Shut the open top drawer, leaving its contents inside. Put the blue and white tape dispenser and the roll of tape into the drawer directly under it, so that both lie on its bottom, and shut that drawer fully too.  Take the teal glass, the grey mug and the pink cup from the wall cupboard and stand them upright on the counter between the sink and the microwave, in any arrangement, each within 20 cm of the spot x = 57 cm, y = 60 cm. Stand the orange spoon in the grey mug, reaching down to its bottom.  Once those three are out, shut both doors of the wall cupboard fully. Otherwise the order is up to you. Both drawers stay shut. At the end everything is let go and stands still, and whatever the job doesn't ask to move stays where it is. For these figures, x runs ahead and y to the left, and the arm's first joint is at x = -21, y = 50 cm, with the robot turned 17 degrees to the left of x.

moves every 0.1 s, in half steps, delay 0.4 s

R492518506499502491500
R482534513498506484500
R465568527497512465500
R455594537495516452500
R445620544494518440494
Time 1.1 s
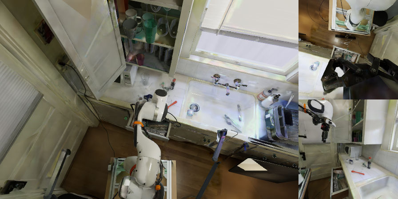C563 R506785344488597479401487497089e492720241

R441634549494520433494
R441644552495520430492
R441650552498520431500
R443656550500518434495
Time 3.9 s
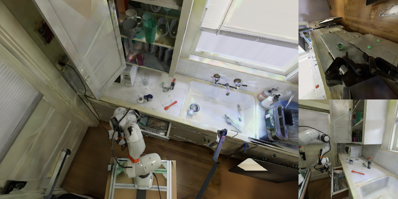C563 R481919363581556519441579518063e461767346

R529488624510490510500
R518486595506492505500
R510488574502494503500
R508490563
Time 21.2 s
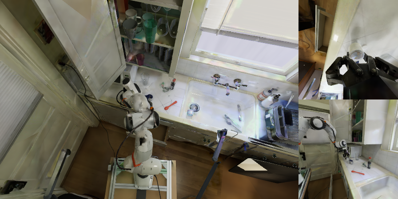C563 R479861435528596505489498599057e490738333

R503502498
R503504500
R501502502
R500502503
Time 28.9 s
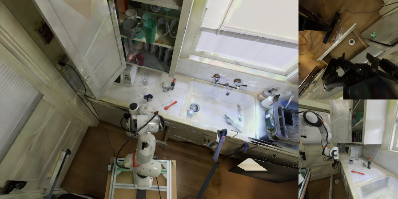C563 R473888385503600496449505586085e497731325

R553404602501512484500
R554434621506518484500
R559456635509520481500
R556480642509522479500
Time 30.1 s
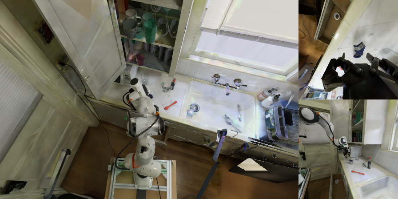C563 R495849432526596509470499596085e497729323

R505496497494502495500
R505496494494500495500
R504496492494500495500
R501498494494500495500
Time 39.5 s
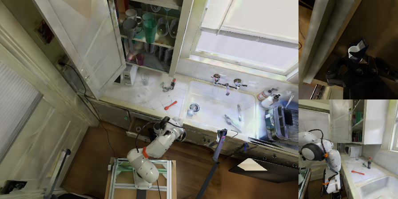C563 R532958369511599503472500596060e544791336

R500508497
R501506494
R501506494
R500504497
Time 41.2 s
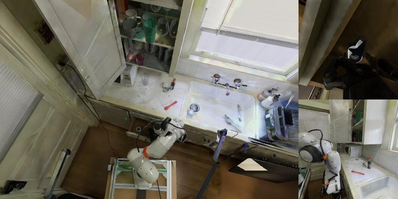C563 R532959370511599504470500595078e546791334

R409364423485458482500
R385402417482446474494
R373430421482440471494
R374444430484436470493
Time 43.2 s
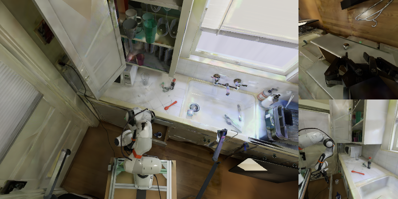C563 R477941352555580525416550523066e486779355

R556500659511492487500
R556500656511492487500
R555500650511492487500
R544502625507494490500
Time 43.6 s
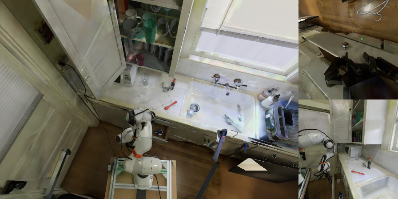C563 R482943364557577528418552524066e487782355

R536506602505496494500
R527508576
R520508559
R517510549
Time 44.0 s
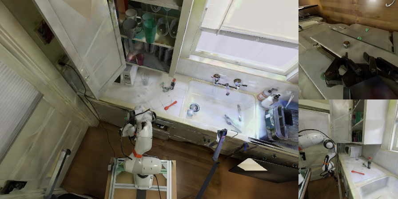C563 R489942385561571535421556524066e488783356

R515510546
R514508544
R514508544
R511508534
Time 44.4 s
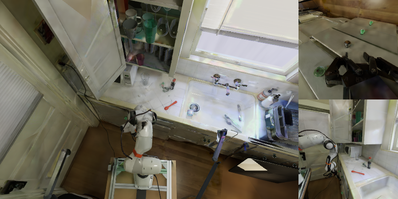C563 R492942396563569537422558524066e489785356

R508508526
R506508515
R504506517
R504504517
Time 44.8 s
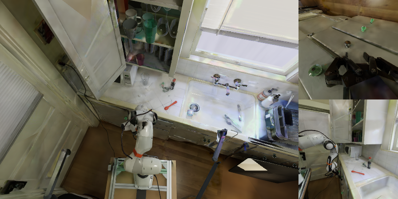C563 R494942400562569537422558524066e490786356

R504504517
R504502517
R504500517
R504498517
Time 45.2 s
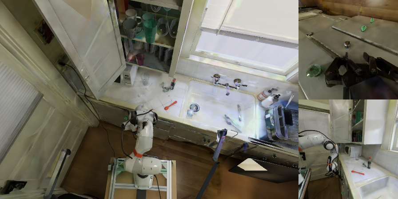C563 R494943401562569537422558524066e491787356

R504498517
R504498517
R504498517
R504498517
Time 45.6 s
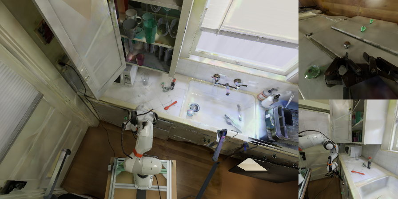C563 R494943401561570536421557523066e491786356

R497486500
R493476483
R482448457503504500500
R470422430504506499500
R454378425510516503500
R448342427515526504500
R446312440519534506505
R449298448522538507505
R453294450523540505507
R459296448523542505500
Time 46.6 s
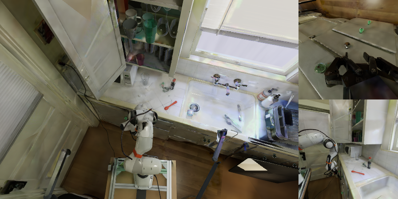C563 R488935396561571535421554529066e490777354

R463302448523542508507
R469306449523542508500
R477306453524544510506e483350375
R483308456524544513500e481356359
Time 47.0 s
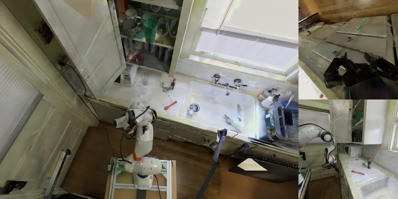C563 R478912394563572531424546546073e488760348

R489308464524544517505
R491310470525544522500
R501314477527544528500
R510318483526542530500
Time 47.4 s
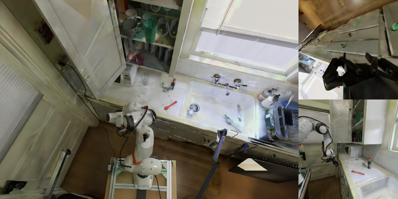C563 R469886393563573525433535566081e486741336

R519322492526540533500
R525326497527538535500
R531330502527538538500
R533336506529538541500
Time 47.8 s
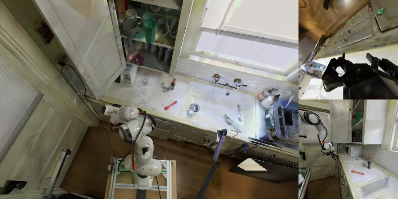C563 R465858395558579521448517583085e485725316

R541342513528538544505
R544346520528536546505
R544352528527536549500
R541356534529536551500
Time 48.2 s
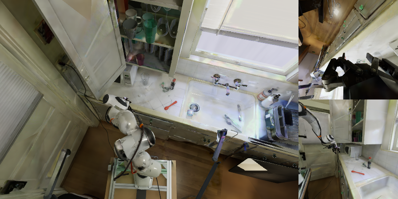C563 R466831400545587521465496594085e482716293

R535360539528534554500
R530362542526534555500
R527364545528534556500
R523364547526532558500
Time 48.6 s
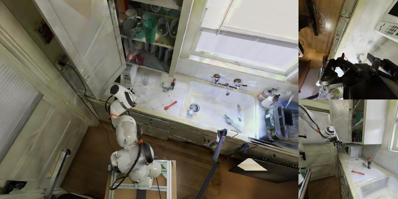C563 R473805407529591529487474596090e480714276

R520364549526532558500
R518364553526532558500
R518362556524532559500
R517362559526532560500
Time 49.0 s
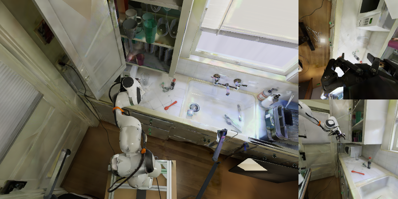C563 R481780416511591541513458590090e481714270

R516364564523532564500
R517366569522532565500
R519366575523530567500
R519366579521530568500
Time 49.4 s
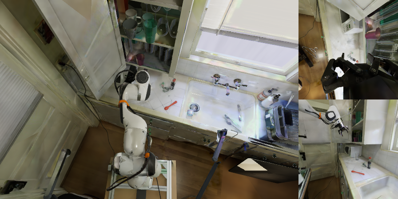C563 R489756425495583555539451578090e484714270

R523366581522528570500
R524364583521528571500
R528364585520524574500
R528362585520522574500
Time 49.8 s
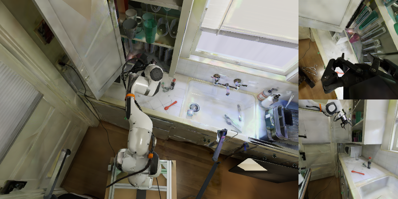C563 R496733433482570569564455562090e487713274

R529374582518518571500
R525386578517516566500
R517412566512512555500
R508434556510508545500
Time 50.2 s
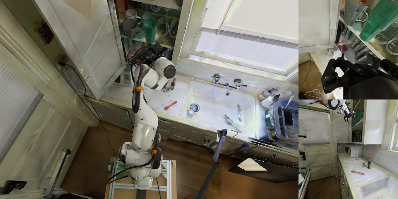C563 R505708444472550582585473545090e491714282

R496462540503504532500
R487480526500500524500
R483492517498500518500
R482498513499498516500
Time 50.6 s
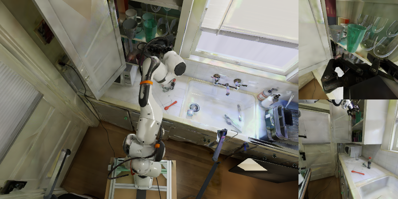C563 R511693452469536588592489537090e494715290

R481502508498498514500
R481504508498498514500
R483504507496498512500
R486504505497498507500
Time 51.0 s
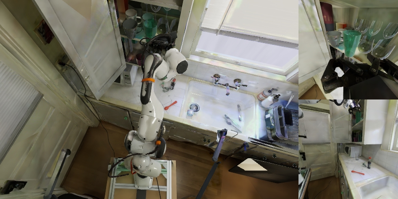C563 R512689455468532589593494536090e496716294

R490502503
R494500499
hold
hold
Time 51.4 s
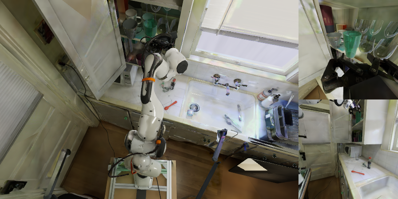C563 R511690456466531589593499536090e496716295

hold
R500502497
R500502497
hold
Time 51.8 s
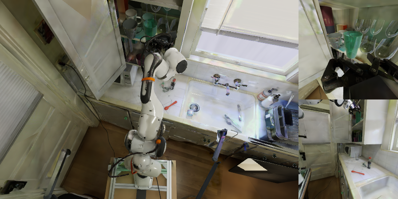C563 R510689456466531589593500536090e496716295

hold
hold
hold
hold
hold
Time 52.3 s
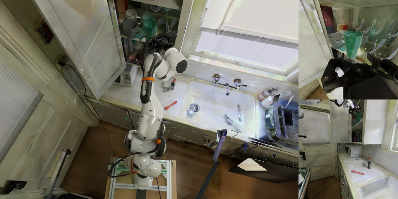C563 R510690456465531589593500536090e496716295

hold
R492506513
R484510529
R472518554
R461524577
R462524588
R467522592502506499500
R476516583503508500500
R482510574504508499500
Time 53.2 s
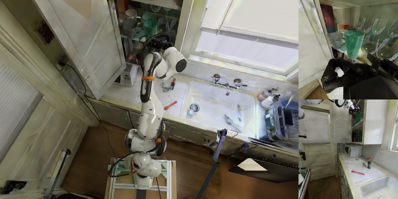C563 R507691459464532588592501538090e496717298

R488502560504506499500
R493498549504506499500
R498494536503506498500
R500492524503508498500
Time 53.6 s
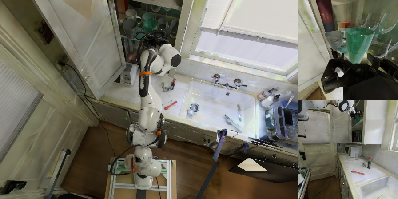C563 R502696469463532587592502539090e497720306

R500490517503508498500
R499490513503506498500
R499492513504506499460
R499496516503506498460
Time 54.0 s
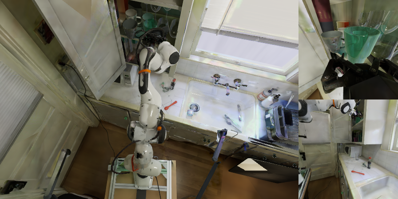C563 R500698475463532587592502539090e497722312

R498498514502506499460
R498500511502504499460
R500500507502502499460
R501500504502502499460
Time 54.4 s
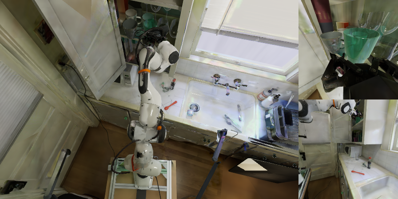C563 R500697475464532588592501538081e497723313

R503488500502502499460
R505476497
R505468494
R504464492
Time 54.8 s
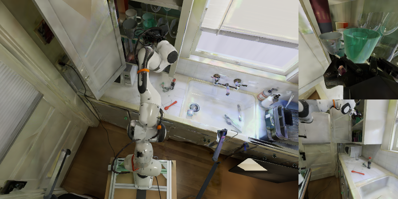C563 R500697476465532588593501537073e497723313

R503474493
R501486494
R500496497
hold
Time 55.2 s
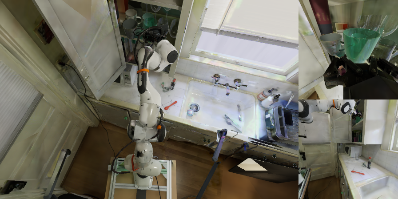C563 R500694476466531589593500536073e497723314

R499500496
R499500496
R501500494
R502500496
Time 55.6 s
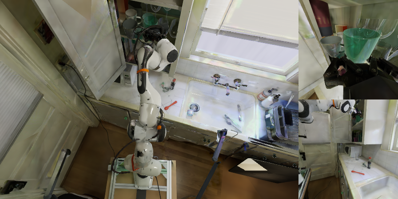C563 R501692476466530589594500535073e497723314

R502500496
hold
hold
hold
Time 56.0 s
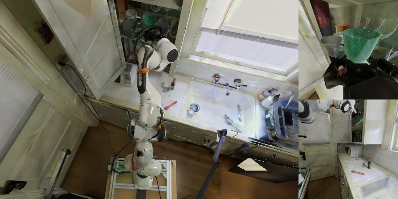C563 R500692476466531589593500536073e497724314

hold
R503500480
R504500460
R508500428
R508500397
R506502373
R506508359
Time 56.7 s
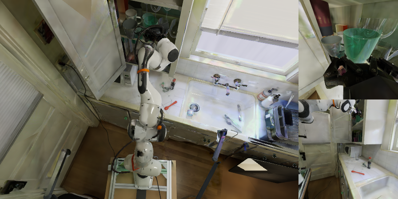C563 R501691475466531589593500536073e498723313

R500540355
R496572356
R488622379500496500490
R484658401
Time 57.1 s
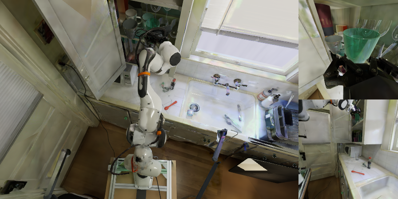C563 R504689466467531589594500535073e496719304

R482680422502498499490
R483690434
R482688439503500498490
R482684439
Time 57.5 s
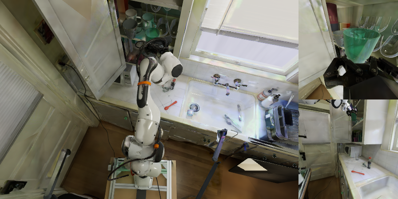C563 R503696450464532588593501538073e493714287

R482680447
R483678451505502497490
R482678461505502497490
R484678470505504497490
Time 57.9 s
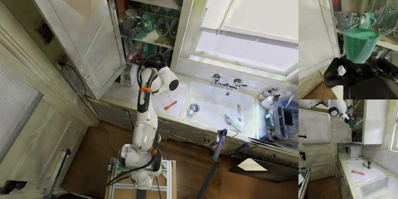C563 R499722444461532586591502541073e490713277

R484678484502504496490
R483680497501506494490
R484680512501506494490
R483682522500506493490
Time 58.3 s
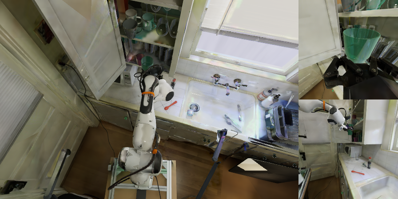C563 R494747440458531586590503543073e490713275

R482682530500506493490
R478680535498504494490
R474676540498502494490
R475672547501502494490
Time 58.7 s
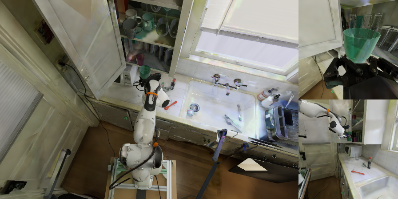C563 R490771441458529586590503543073e491714281

R477670551501504494490
R477674551501504494490
R482678547500504493490
R487680544500504493490
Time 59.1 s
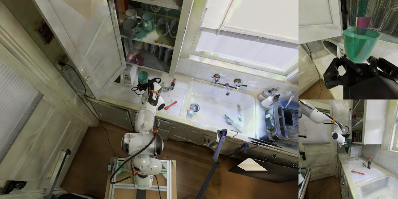C563 R485796446458530586590503543073e492716296

R497682537498504494490
R502682530498504494490
R509666523500504493490e497582600
R513650518501504494490e497580586
